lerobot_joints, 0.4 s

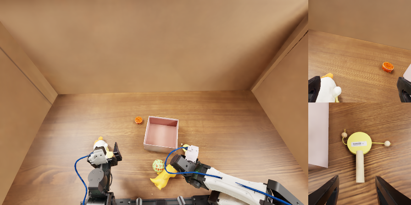R joints 52 65 24 -27 37 61, 207 -149 62, 64 -14 -75, -27 -96 -5, 47. L joints -1 0 4 -10 -8 -9, 237 266 184, 99 11 -12, 13 -98 14, 95. Camera -41 42 873, 62 -2 -78, -4 -100 0
{"right_j1.pos": 51.8, "right_j2.pos": 65.2, "right_j3.pos": 23.7, "right_j4.pos": -27.4, "right_j5.pos": 36.7, "right_j6.pos": 61.4, "right_grip.pos": 49, "left_j1.pos": -0.9, "left_j2.pos": 0.5, "left_j3.pos": 3.8, "left_j4.pos": -9.7, "left_j5.pos": -7.6, "left_j6.pos": -9.3, "left_grip.pos": 100}

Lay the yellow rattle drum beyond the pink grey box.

{"right_j1.pos": 45.4, "right_j2.pos": 72.9, "right_j3.pos": 20.8, "right_j4.pos": -14.8, "right_j5.pos": 33.3, "right_j6.pos": 52.9, "right_grip.pos": 49, "left_j1.pos": -0.9, "left_j2.pos": 0.5, "left_j3.pos": 3.8, "left_j4.pos": -9.7, "left_j5.pos": -7.6, "left_j6.pos": -9.3, "left_grip.pos": 100}
